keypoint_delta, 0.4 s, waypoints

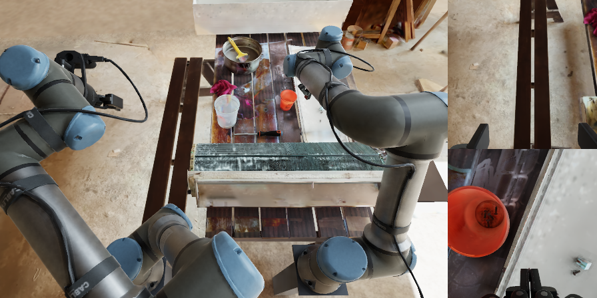R 376 886 823, 0 100 -1, 94 0 34, 5. L -345 581 496, 0 88 48, 100 0 0, 87. Camera 997, 0 85 52, 100 0 0

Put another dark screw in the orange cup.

R423499532504500503495500499 L500500500505500500496500500
